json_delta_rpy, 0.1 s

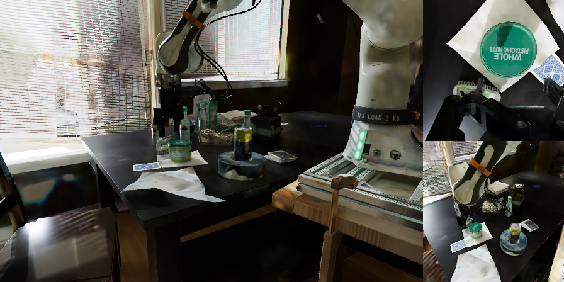R 598 232 96, 4 -1 -100, -32 95 -2, 87. Camera -184 778 309, 70 -67 -24, -70 -72 0

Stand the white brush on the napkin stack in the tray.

{"arm": {"position": {"x": 2.6, "y": -1.4, "z": 3.0}, "rotation": {"roll": -0.4, "pitch": -0.9, "yaw": -4.1}, "grip": 1.00}}
